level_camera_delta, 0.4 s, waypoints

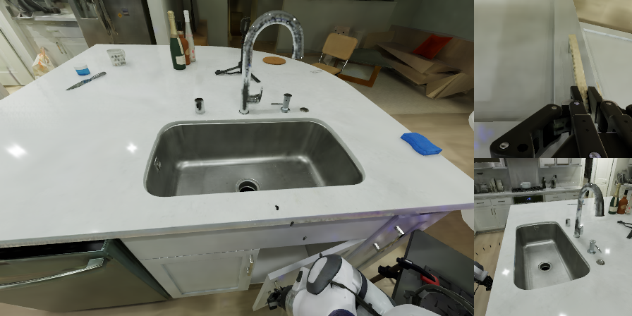R 170 777 161, -11 92 37, -95 1 -31, 13. Camera 1277, 2 69 73, 100 -3 0

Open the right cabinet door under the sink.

R500498498502496502487
